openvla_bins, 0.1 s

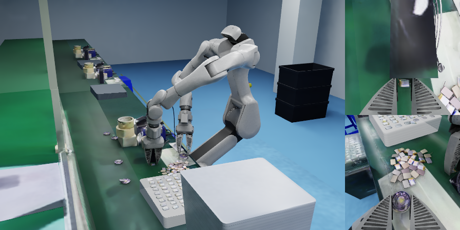R 61 209 1870, -5 95 -32, -100 -3 9, 40. L -104 246 1797, -5 83 56, 98 -7 20, 32. Camera 865, 0 -94 -34

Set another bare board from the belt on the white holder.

128 128 129 128 128 128 122 128 128 128 128 128 128 70
